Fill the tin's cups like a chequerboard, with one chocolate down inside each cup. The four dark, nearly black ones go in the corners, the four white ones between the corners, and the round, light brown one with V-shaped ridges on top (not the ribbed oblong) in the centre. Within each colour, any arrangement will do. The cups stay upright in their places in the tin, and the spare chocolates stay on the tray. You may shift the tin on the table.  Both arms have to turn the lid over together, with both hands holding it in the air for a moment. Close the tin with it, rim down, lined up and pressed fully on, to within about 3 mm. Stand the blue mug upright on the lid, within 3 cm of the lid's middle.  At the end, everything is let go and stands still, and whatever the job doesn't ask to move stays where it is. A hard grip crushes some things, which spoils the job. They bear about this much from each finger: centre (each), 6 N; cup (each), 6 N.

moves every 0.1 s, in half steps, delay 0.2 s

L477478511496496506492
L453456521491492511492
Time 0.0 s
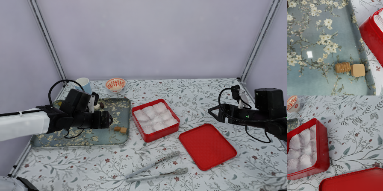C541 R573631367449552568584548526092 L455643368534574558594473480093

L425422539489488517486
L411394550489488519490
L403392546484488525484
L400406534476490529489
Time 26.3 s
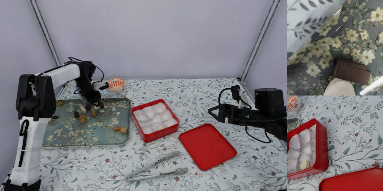C541 R573631367449552568584548526092 L434661414511598514574501432044

L500526498496500500495
L500520500496500500495
L500520498496500502495
L500516498496500502495
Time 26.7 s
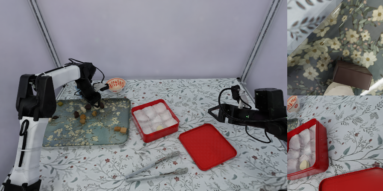C541 R573631367449552568584548526092 L434663413511598513574501432039

L500506498498500500495
L498498502500500500495
L498494502502500500495
L500496502502500500495
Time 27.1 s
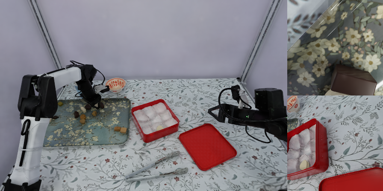C541 R573631367449552568584548526092 L434666413511599511574499432033

L500494502502500500495
L500496502500500500509
L500496502
L500494502
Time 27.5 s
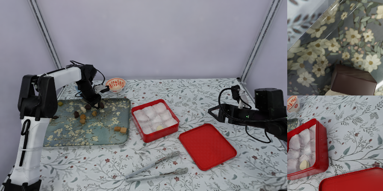C541 R573631367449552568584548526092 L434666413511599511574500432033

L500496502
L500496502
L500496502
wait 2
L500502494
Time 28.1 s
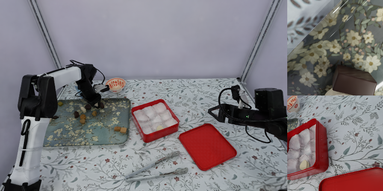C541 R573631367449552568584548526092 L434665414511599512574500432033

L498504494
L500504496
L498504498
hold
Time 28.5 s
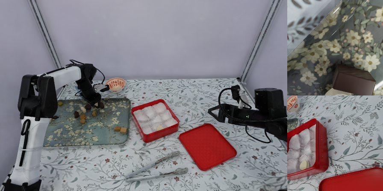C541 R573631367449552568584548526092 L434665413511599512574500432033

hold
hold
L500462498
L500426498
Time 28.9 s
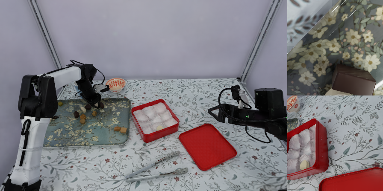C541 R573631367449552568584548526092 L434665413511599511574500432033

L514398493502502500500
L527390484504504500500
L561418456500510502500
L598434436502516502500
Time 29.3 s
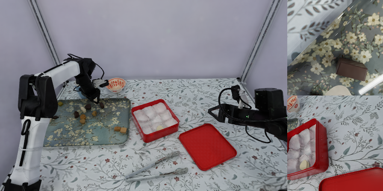C541 R573631367449552568584548526092 L434656415511598513573501432033

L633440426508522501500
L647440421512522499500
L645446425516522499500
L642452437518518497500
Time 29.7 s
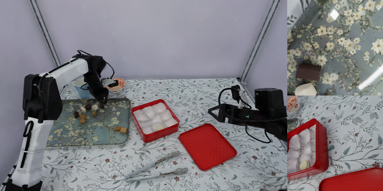C541 R573631367449552568584548526092 L450651406512599509565499424032

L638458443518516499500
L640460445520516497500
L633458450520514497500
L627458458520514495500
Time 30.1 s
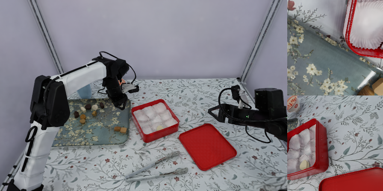C541 R573631367449552568584548526092 L475649393513599509552501414032

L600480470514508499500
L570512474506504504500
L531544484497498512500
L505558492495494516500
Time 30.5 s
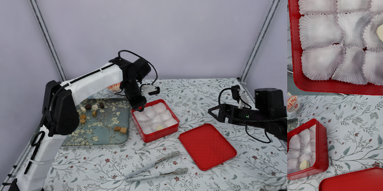C541 R573631367449552568584548526092 L497643384519597515540506409032

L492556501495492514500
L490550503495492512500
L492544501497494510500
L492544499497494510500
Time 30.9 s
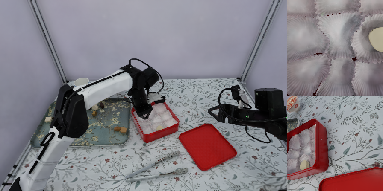C541 R573631367449552568584548526092 L500652381514599510539504408032

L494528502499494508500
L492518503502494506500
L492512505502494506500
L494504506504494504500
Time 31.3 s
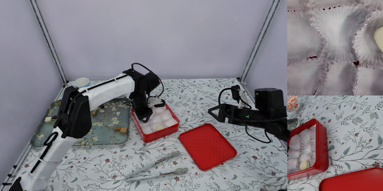C541 R573631367449552568584548526092 L499657381511599507539502408032

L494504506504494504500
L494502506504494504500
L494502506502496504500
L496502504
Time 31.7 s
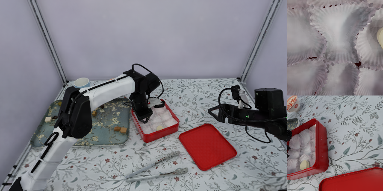C541 R573631367449552568584548526092 L499658381510599507540503408032

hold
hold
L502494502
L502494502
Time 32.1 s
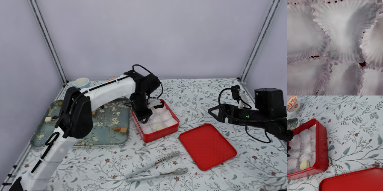C541 R573631367449552568584548526092 L498659381507599508541504409032

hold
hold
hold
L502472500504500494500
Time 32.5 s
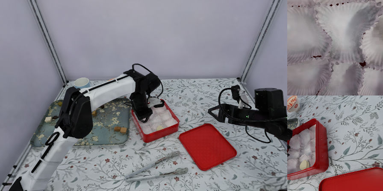C541 R573631367449552568584548526092 L498658382508599508542504409032

L506442502511500489500
L497418508513500485500
L491394511517498481500
L460396529517496481500
L431414542513492485500
L388444563507488488500
L365468573503488492500
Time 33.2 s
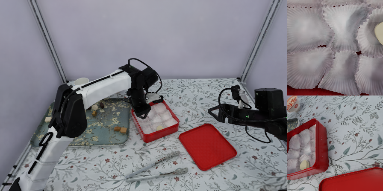C541 R573631367449552568584548526092 L496649382511599512543506410032

L355478573501490492514
L359474567501494490500
L366468563503496488500
L370466562503496488495
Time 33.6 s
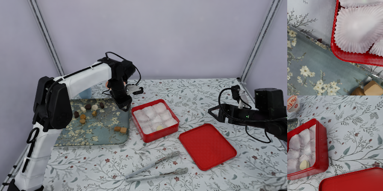C541 R573631367449552568584548526092 L473648393509599511553505416041

L368468558503496490495
L368470554501498492500
L385478549501500492500
L399494544498500494500
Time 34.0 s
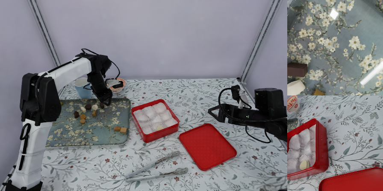C541 R573631367449552568584548526092 L450647403510599511561503421041

L432526524492504495500
L459544509490506495500
L486548501494508494500
L500544500498508494500
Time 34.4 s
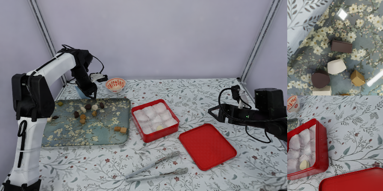C541 R573631367449552568584548526092 L433647411509599512565503424041

L504532500500506494500
L506516504505506492500
L505502508507504492500
L506502504505504492500
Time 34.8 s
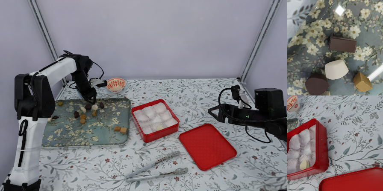C541 R573631367449552568584548526092 L431653410509599508564500423041

L504496504505504492500
L504496502504504494500
L502494502502504494500
L500488502
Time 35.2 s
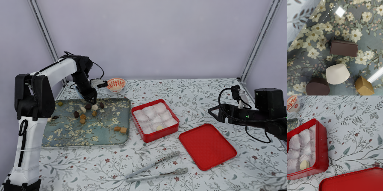C541 R573631367449552568584548526092 L432654411510599509563500422041

L500484504
L500484504
L502484504
L502486502
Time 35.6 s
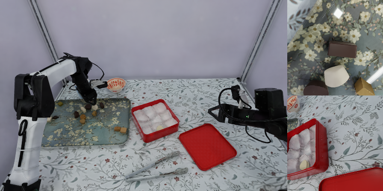C541 R573631367449552568584548526092 L432655411512599508562498422041

L502486504
L502486504
L502490502
L502494502
